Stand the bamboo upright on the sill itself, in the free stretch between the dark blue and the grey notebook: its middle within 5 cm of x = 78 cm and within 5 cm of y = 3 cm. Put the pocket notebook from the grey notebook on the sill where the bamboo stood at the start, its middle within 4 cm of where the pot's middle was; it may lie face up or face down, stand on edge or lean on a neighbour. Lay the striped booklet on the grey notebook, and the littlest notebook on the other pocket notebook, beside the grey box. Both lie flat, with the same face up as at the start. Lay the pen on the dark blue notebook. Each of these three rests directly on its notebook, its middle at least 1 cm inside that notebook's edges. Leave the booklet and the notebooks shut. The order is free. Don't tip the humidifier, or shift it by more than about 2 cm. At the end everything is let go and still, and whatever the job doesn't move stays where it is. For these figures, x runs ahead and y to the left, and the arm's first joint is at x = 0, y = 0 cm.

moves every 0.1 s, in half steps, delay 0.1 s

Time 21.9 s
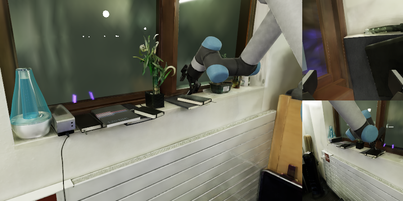C516 R547559526472577558533564431084

R500506500
R500506500
R501506501
R501506501
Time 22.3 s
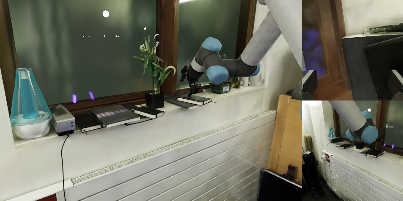C516 R546560526472576558533564431084

R500506500
R500506500
R501504499
R500500500
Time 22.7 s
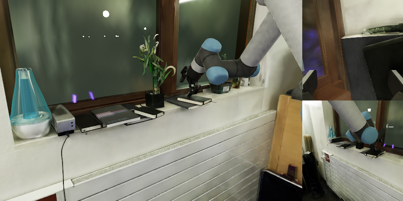C516 R546561526472576558533565431084

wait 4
R506500491
R510500484
R511500483
R510498484
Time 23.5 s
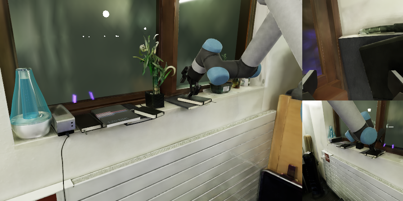C516 R547561525472576558533564431084

R508498486
R508498486
R507500490
R507498490
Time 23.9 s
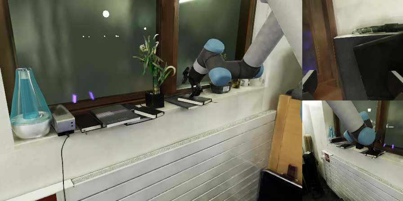C516 R549561522473577558533564431084

R507498490
R507496490
R507498490
R506498491
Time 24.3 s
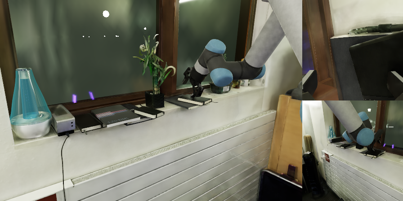C516 R549562521473577558533564431084

R504498493
R504498496
R504498496
R504498496
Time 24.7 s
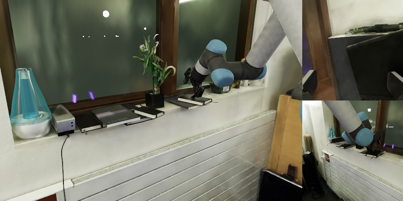C516 R550562520473577558533564431084

R504496496
R504496496
R504498496
R504498496
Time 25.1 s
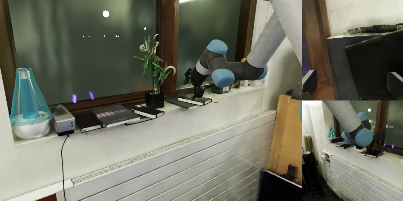C516 R551562519473577558533564431084

R504498496
R503496494
R504496493
R504496493
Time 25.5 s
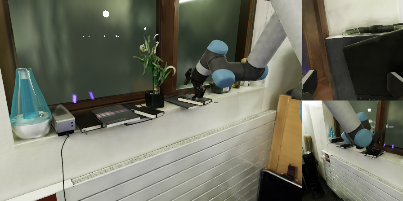C516 R551562519473577558533564431084

R504498496
hold
hold
hold
hold
R500500500
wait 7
R504478493
R508456486501498501500
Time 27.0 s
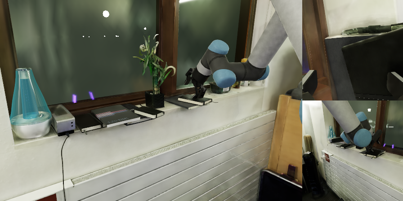C516 R551562518472576558532565431084

R522436469513492507500
R531434457524488513500
R535436450530486515500
R532440450528486514500
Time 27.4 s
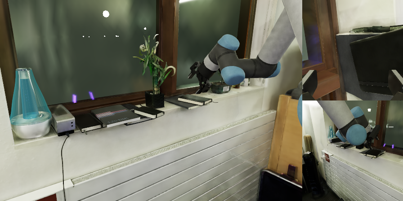C516 R555552512466569563532572439084

R521462470517490508500
R508480489507496504500
R500494503
R499496501
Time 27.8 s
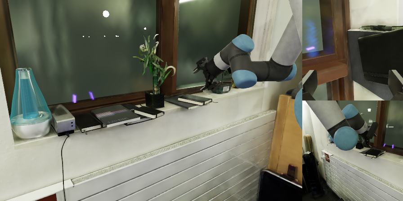C516 R559546507459561568531579447084

R500496503
R499496501
R501496501
hold
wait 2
